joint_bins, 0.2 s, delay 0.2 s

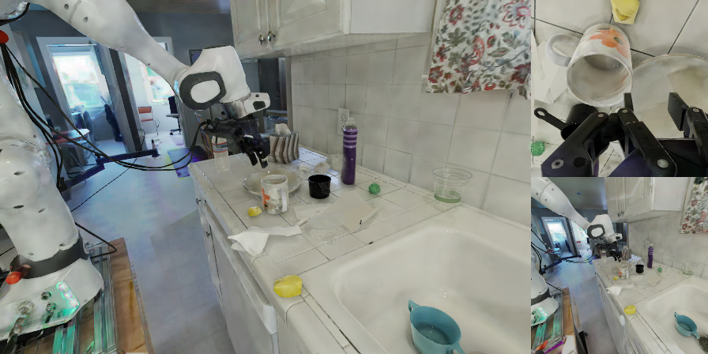R joints 3 -5 -6 -138 8 151 -21, 553 -26 356, 31 5 -95, -21 98 -2, 42. Camera 172 -698 614, 47 80 -37, 84 -53 -7

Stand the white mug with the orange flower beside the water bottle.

128 128 128 128 128 127 128 121
